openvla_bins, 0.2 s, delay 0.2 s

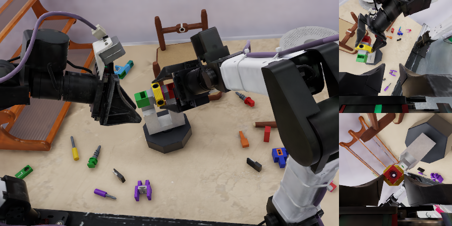R -18 -50 787, -53 14 83, 29 96 3, 60. L -74 -7 645, 91 9 40, 30 53 -80, 45. Camera 701, -16 -67 -73

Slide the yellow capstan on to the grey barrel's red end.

130 131 133 127 127 129 134 128 128 128 128 128 128 130
